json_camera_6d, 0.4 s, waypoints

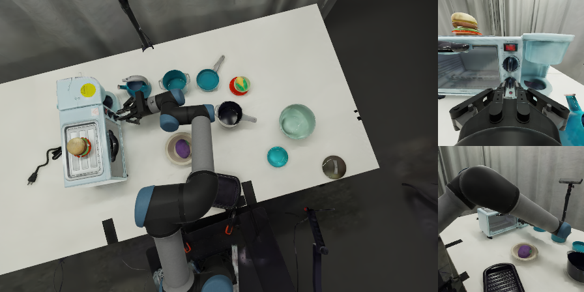R -444 -140 1075, -95 24 21, -21 -96 15, 20. Camera 1138, 0 -16 -99
{"arm": {"position": [-0.444, -0.140, 1.075], "rotation": [-0.240, -0.102, -0.966, -0.214, -0.965, 0.155], "gripper": 0.020}}

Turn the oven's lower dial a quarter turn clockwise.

{"arm": {"position": [-0.446, -0.137, 1.078], "rotation": [-0.299, -0.467, -0.832, -0.109, -0.850, 0.516], "gripper": 0.020}}
